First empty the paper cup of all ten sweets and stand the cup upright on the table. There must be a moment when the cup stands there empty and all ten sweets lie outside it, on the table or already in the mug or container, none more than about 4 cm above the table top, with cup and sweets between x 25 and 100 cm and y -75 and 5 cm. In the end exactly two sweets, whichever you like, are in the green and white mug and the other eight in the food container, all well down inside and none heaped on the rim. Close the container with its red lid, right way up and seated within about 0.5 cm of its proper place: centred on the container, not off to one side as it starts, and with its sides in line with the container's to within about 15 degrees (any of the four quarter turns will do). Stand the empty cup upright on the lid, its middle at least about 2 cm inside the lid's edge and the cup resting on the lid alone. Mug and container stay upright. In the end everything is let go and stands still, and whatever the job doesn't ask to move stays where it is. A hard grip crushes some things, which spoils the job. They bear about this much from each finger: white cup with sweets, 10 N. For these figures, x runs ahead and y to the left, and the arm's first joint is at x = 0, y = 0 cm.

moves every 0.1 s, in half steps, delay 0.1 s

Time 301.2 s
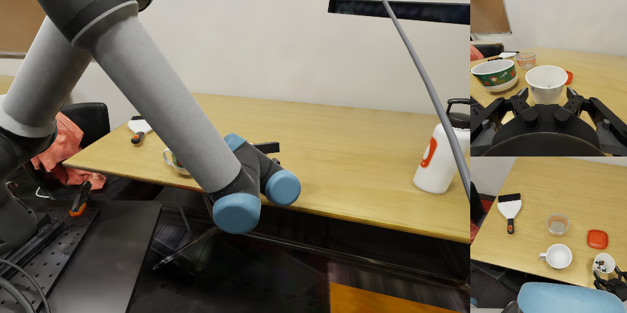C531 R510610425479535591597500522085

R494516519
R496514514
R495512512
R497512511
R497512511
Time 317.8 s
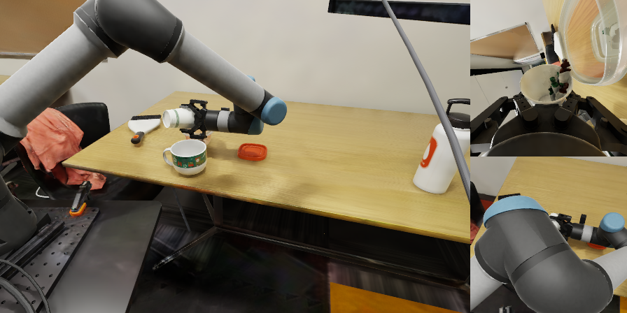C531 R448594473406506533495595468077

R502498508485500515500
R501498506488500511500
R501498506490500510500
R501498506489500508500
R501498506488498511500
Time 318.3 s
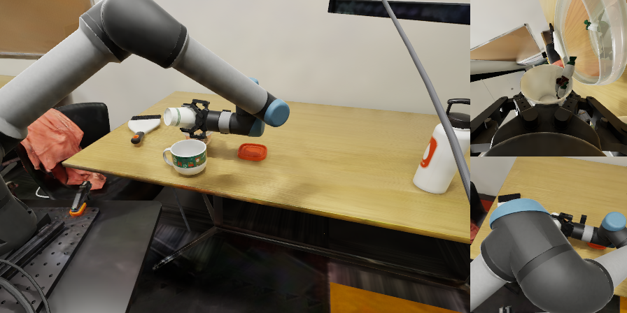C531 R449593474406502533489592462077

R502498508488498511500
R501498506490498510500
R501500506490498510500
R501500506490500510500
R501500506488500511500
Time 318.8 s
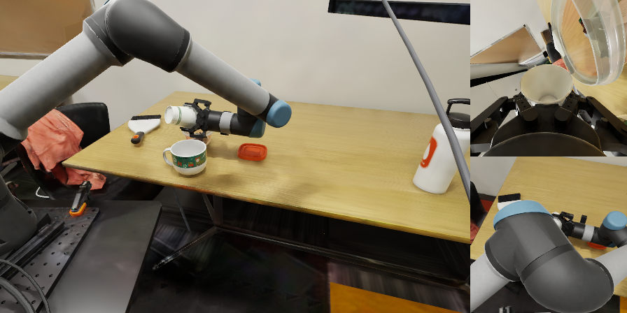C531 R449593475406500533485589457077

R503498505488500511500
R501498506489500508500
R500500504492498506500
R500500504495498503500
hold
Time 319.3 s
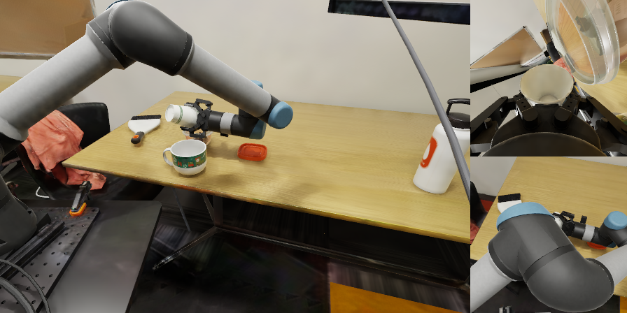C531 R450593476406497533481586452077

hold
hold
hold
hold
hold
